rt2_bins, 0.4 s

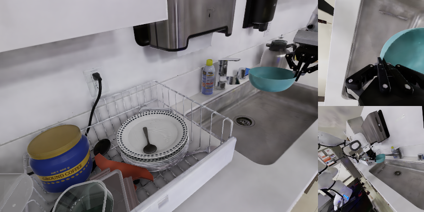R 497 -154 205, 13 3 -99, 96 24 13, 4. Camera 294 617 519, 70 -47 -54, -60 -80 -9

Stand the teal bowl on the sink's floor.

0 139 55 84 123 130 105 254
